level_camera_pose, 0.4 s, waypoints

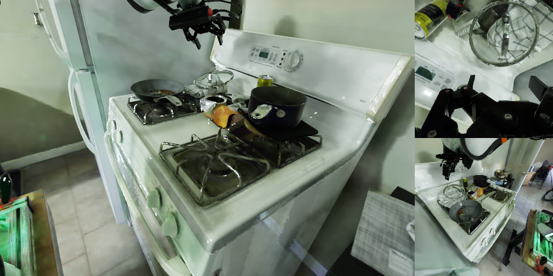R 18 113 846, 41 82 41, -89 26 37, 88. Camera 344, 3 53 85, 100 -5 0
R505528462541582541411526537088

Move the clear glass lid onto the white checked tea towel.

R502530459537584540409524535088
